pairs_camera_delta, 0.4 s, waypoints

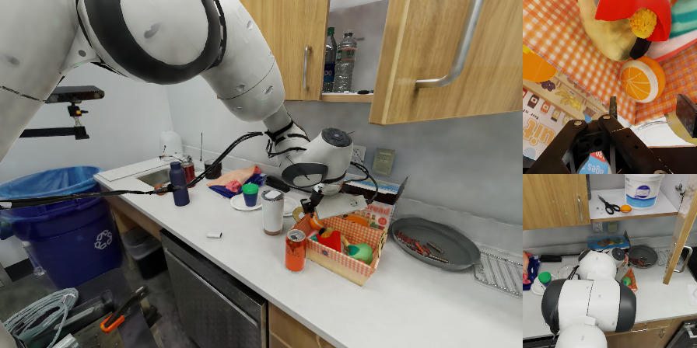R 204 136 729, 10 64 76, -98 21 -6, 57. Camera 531, -2 -93 -38

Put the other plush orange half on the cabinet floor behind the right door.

position x=+2 y=+19 z=+12 rotation rx=+0.0 ry=+0.0 rz=-0.1 grip=+1
